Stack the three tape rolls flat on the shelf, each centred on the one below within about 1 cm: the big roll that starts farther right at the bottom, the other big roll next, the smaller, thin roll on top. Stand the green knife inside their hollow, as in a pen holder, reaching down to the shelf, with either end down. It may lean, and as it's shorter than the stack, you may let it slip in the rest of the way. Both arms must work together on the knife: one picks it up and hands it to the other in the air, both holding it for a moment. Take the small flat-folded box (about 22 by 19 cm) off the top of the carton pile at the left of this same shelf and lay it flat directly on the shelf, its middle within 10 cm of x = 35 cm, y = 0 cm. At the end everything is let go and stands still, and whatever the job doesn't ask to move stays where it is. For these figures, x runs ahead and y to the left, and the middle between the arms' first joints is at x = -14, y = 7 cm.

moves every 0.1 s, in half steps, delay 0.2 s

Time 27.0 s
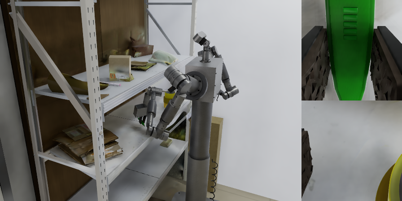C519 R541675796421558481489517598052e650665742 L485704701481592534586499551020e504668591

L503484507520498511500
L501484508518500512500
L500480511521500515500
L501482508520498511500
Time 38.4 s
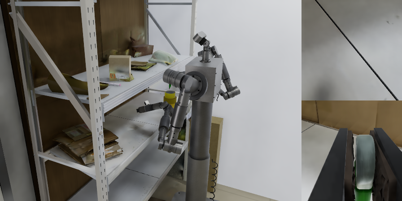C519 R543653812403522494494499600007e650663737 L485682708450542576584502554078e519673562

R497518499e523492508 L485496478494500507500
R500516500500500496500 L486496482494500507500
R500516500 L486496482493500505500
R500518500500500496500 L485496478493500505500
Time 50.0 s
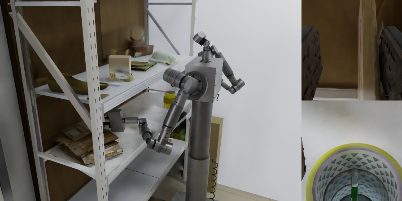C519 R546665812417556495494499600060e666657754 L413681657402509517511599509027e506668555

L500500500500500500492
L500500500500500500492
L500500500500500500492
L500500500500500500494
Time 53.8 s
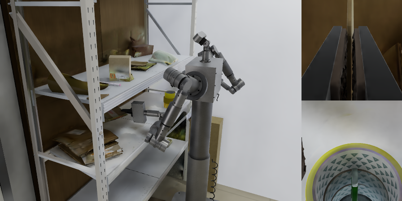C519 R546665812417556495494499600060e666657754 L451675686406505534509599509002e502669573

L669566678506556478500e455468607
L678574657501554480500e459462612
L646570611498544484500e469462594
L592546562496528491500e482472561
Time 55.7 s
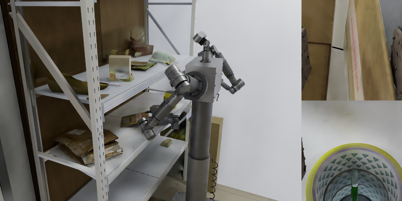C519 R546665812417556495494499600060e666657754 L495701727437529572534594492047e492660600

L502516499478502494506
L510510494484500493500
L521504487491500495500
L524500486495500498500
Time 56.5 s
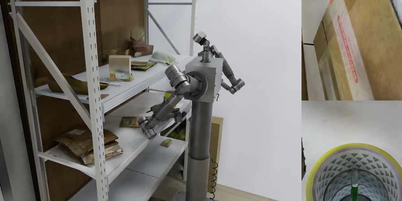C519 R546665812417556495494499600060e666657754 L500704723440547565539588473078e492660601

L513480490509506501500
L510480492510506503500
L507474495512508504500
L505472496513510506500
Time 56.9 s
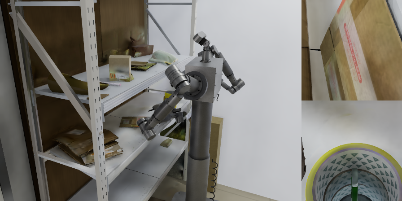C519 R546665812417556495494499600060e666657754 L504700722443543569538589476078e491660598

L505474496513510506500
L503482497510506503500
L501492497
hold
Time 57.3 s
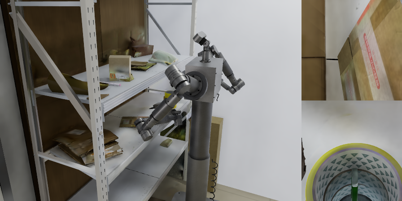C519 R546665812417556495494499600060e666657754 L505695721446535577534592482078e488658594

hold
hold
hold
hold
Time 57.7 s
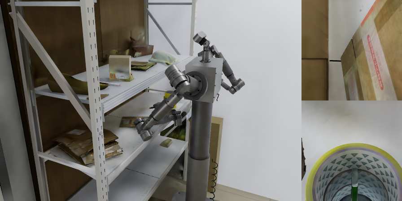C519 R546665812417556495494499600060e666657754 L505694721446534577533593482078e487658594

hold
hold
hold
hold
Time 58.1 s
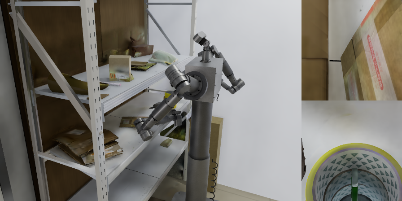C519 R546665812417556495494499600060e666657754 L505694721446534577533593482078e487658594

hold
hold
hold
hold
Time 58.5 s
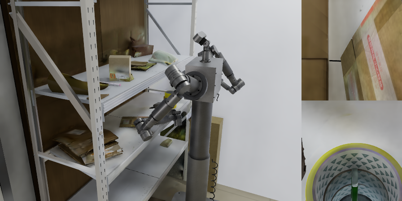C519 R546665812417556495494499600060e666657754 L505694721446534577533593482078e487658594

done
